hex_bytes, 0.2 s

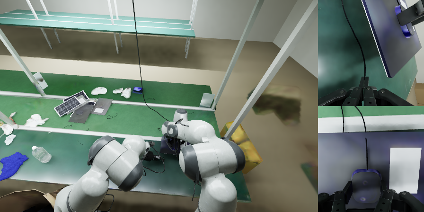R 164 1007 565, 0 99 -14, 100 -1 -8, 53. L 66 1077 476, 82 57 2, 55 -78 -28, 2. Camera 1114, 2 71 70, 100 -4 0

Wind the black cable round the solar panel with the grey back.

6FD80197F80580C7FFD8669483A869962761698FFE
